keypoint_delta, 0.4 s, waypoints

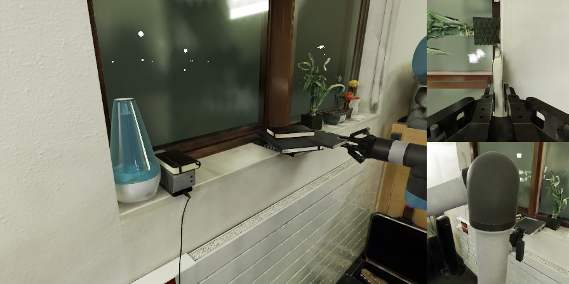R 473 283 877, -65 0 76, 1 100 0, 11. Camera 288, -1 30 95, 100 2 0

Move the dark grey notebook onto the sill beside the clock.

R560481432500511499500488499
